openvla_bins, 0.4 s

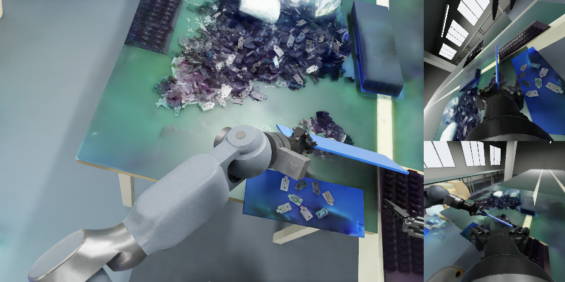R 401 107 734, -39 -50 78, 92 -26 29, 103. L 256 12 874, 65 -3 76, -28 92 28, 7. Camera 853, 19 -40 -90

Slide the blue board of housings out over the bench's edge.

128 128 128 128 128 128 255 128 127 128 128 128 128 0
